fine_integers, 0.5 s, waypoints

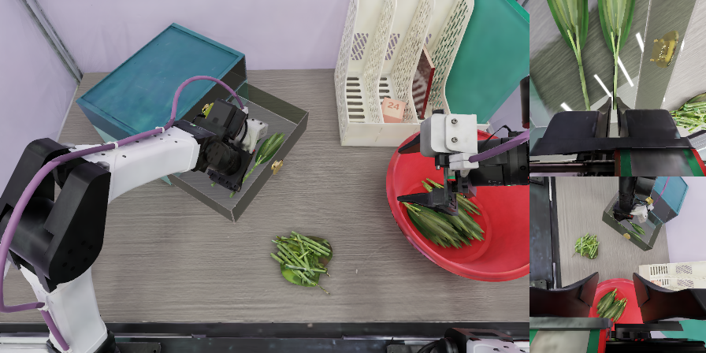R 249 -198 275, 26 79 -55, 94 -8 33, 71. L 366 83 28, 31 -29 -91, -53 -84 8, 7. Camera -7 4 707, 50 2 -86, 1 -100 -2
24937,-19792,27456,-16690,-18175,-12123,7111,36649,8315,2784,27800,-7789,5734,668

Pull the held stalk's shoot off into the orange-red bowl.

25113,-17390,27456,-16750,-18051,-12111,7184,36649,8315,8784,27776,-7779,5604,144
